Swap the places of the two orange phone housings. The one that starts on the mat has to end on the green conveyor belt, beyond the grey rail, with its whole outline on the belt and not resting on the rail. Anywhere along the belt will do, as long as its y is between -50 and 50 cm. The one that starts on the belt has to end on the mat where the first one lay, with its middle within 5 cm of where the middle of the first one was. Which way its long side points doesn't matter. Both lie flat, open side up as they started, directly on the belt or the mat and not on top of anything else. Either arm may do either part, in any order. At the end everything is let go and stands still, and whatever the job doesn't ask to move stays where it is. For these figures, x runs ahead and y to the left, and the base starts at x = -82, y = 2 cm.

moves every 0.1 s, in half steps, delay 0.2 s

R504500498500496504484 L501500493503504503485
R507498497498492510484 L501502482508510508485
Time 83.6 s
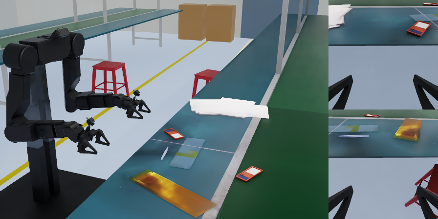C520 R430689640585536461459497409099e316686678 L474690751586538465463499407099e367686806

R517494493494480522493 L508496466517522515492
R529486486490472532500 L517484452523530519500
R541474479485464537500 L525474440527536519500
R546484485489460541500 L522480433531540524500
R542492481487460547500 L523488430535538527500
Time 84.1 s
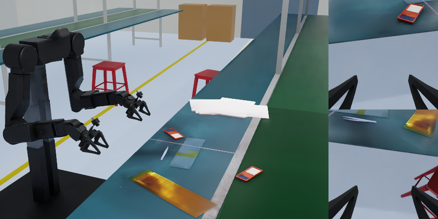C520 R432690641580554474476489404083e319683668 L473692745572556460449504414083e377685807

R541496479488460548500 L524496434537534528500
R540496477488462548500 L522500433537530528500
R539498475488462548500 L522502433537528528500
R540500477490462550500 L518502430536522530500
R539502473488464550500 L515500422535518533500
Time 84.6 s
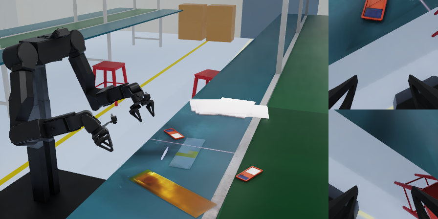C520 R440688640556583496521481404083e338671643 L477689729542584465423511437083e407677800

R536504472489464552500e607394434 L507500408532518536500e699324495
R534506473492464553500e610368431 L532508457556518525500
R522508458485472547500 L545514488550508522500e635320450
R515506459486480538500 L541510485539504516500
R506510472489488526500 L522516491524502512500
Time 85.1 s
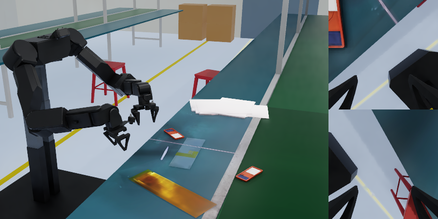C520 R450687640517598505561493421083e364649629 L476686708508598484411500453083e442650791

R499512472491494519500 L506516482515500509500e519454451
R500504485498498510500e519466494 L498508484507502506500e511470469
R502498484e510476494 L511496491505502496500
R503496486 L508496494
R501498487 L503498492
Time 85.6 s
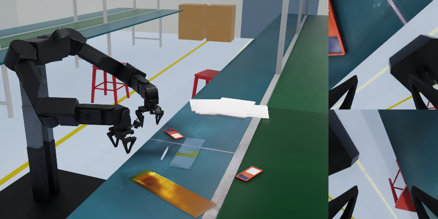C520 R451689637500600502570501428083e376634625 L479688707498600500411498455083e452632781

R499498487 L504498494
R500498489 L504498494
R501496491 L503498492
R501496491 L501496493
R500498494 L502496495
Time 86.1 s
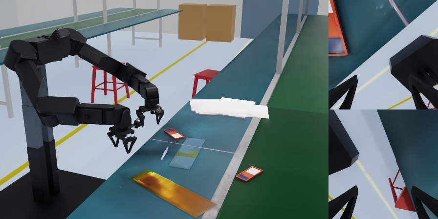C520 R451688637500600501570501428083e376633625 L480688707499600500411499454083e452632781

R498500494
hold
hold
hold
hold
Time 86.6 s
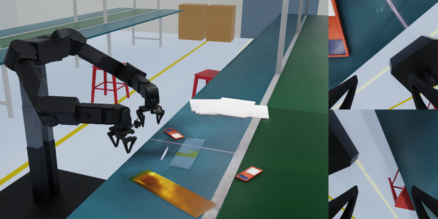C520 R452688636500600501569501428083e377632625 L480688706499600500411499454083e452632780

B505501501
B509501501
B514502500
B518502500
B520503500
B521503500
B521503500
B521503500
B520503500
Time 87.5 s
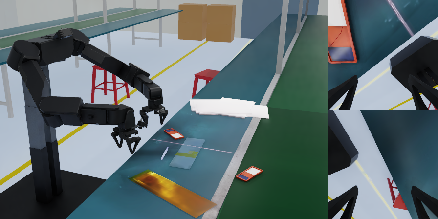C520 R456688634500600501569501428083e381632623 L485688705499600500411499455083e457632779

B520503500
B520503500
B520503500
B520503500
B521503500
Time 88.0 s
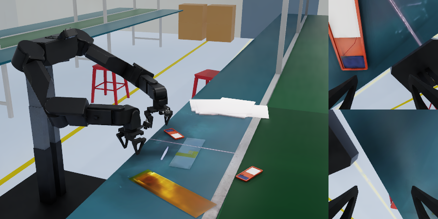C520 R462688632500600501569501428083e387632622 L491688703499600500411499455083e463632777

B521503500
B521503500
B521503500
B520503500
B520503500
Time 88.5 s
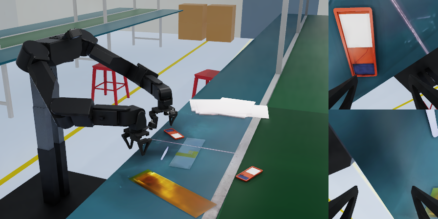C520 R468688631500600501569501428083e393632620 L497688701499600500411499455083e469632775

B520503500
B520503500
B520503500
B520503500
B520503500
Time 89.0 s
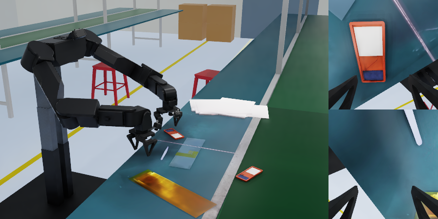C520 R474688629500600501569501428083e399632618 L503688699499600500411499455083e474632773

B521503500
B521504500
B521504500
B521504500
B516503500
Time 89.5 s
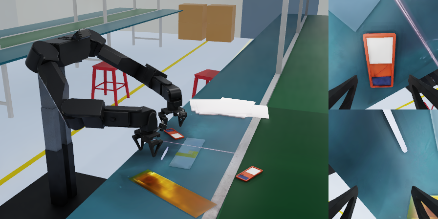C520 R480688627500600501569501428083e405632616 L509688698499600500411499455083e480632771

B511502500
B506501501
hold
hold
hold
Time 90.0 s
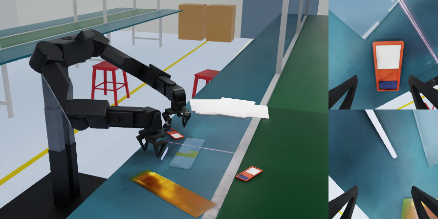C520 R484688626500600501569501428083e409632615 L513688697499600500411499455083e484632770

hold
L494510500
L487520501500498500500
L481528501
L476534504501498502500e504490500
L473536503e508482499
L488516512506504500500
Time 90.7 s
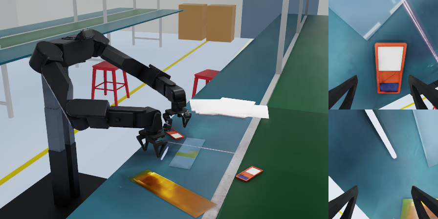C520 R484688626500600501569501428083e409632615 L513690696500600498412499452083e484632770

L506500510
L506504508
L502514510e509478501
L500514511e511472500
L511512521505500496500
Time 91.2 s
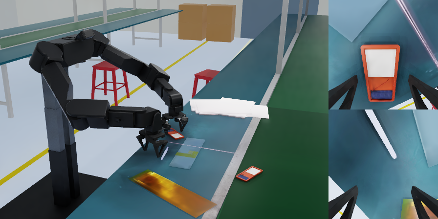C520 R484688626500600501569501428083e409632615 L509695695499600499412498453083e485630769

L514512518
L509512522
L508512525e505488507
L507510523e505488507
L512504523
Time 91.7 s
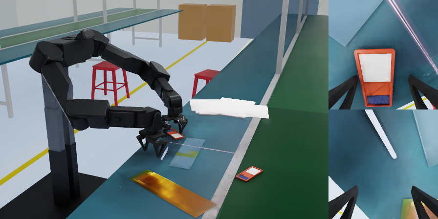C520 R484688626500600501569501428083e409632615 L509696694500600498411499454083e486627767

L511506521
L510506524
L508506520
L503504512
L496504502
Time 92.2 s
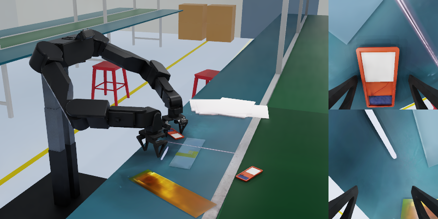C520 R484688626500600501569501428083e409632615 L510697696500600499412499453083e486626768

L495502498
hold
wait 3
L499500498501500502460
L499500498501500502460
L499500498500500500460
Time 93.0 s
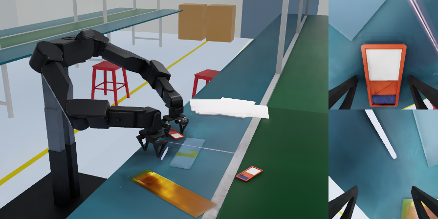C520 R484688626500600501569501428083e409632615 L510697697500600499412500452076e487625769

L499502498500500500460
L499500498500502500460
L499500498500502500460
hold
hold
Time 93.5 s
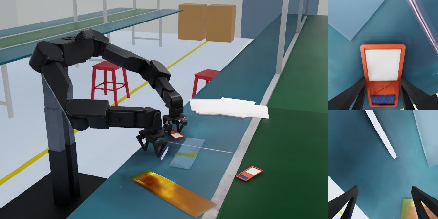C520 R484688626500600501569501428083e409632615 L510697697500600499412499453052e487625769

L502490499
L502480499
L522466491
L544452482e511448474
L565452480e510442461
L569460478501498493490
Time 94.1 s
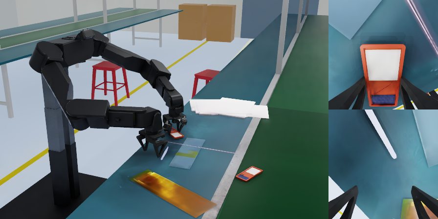C520 R484688626500600501569501428083e409632615 L511695697497600500412497454052e487624768

L533484480
L508498488
L497500493
L494500492
L494500492
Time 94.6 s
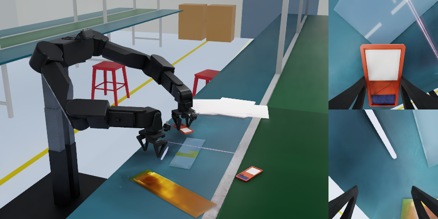C520 R484688626500600501569501428083e409632615 L521688695500600500412500452052e488616762

L494500492
L494500492
L497498493
L498500496
hold
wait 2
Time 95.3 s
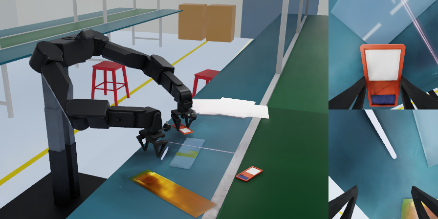C520 R484688626500600501569501428083e409632615 L521688694499600500412499452052e489616762

B506501500
B511502500
B516503500
B519503500
B521503500
B521503500
B521503500
B521503500
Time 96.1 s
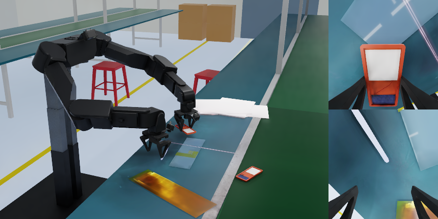C520 R489688625500600501569501428083e413632614 L525688692499600500412499452052e492616760

B521503500
B521503500
B521503500
B521503500
B521503500
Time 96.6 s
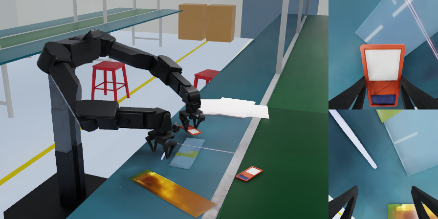C520 R495688623500600501569501428083e419632612 L531688691499600500412499452052e498616759

B521503500
B521503500
B521503500
B521503500
B521503500
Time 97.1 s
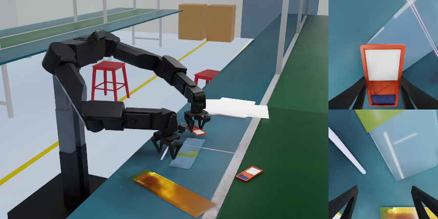C520 R501688621500600501569501428083e426632610 L537688689499600500412499452052e505616757

B521503500
B521504500
B521504500
B521504500
B521503500
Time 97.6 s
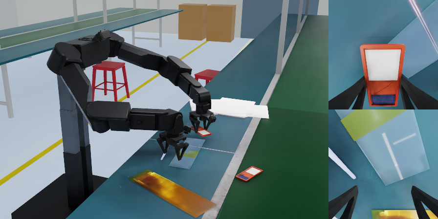C520 R507688619500600501569501428083e432632608 L543688687499600500412499452052e511616755

B521503500
B521503500
B521503500
B521503500
B521503500
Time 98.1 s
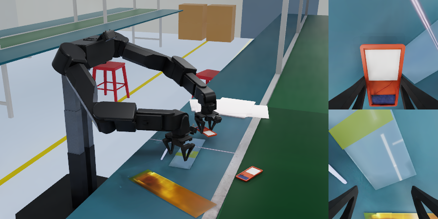C520 R513688618500600501569501428083e438632607 L549688685499600500412499452052e517616753

B521503500
B521503500
B521503500
B521503500
B521503500
